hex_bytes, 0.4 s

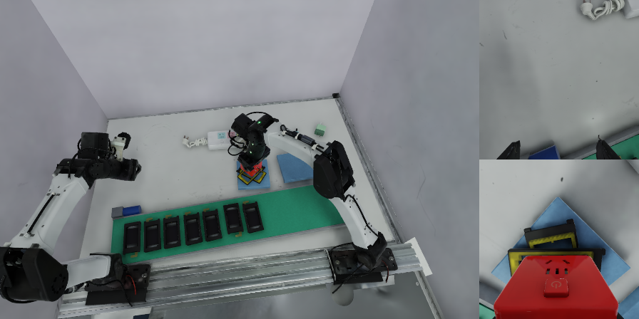R 24 875 550, -11 99 10, 69 0 72, 60. L -388 761 470, 11 84 54, 98 -1 -19, 63. Camera 967, -2 84 55, 100 3 0

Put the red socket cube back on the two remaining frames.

7E97FD87A8008028008138068077FD7F880980A561
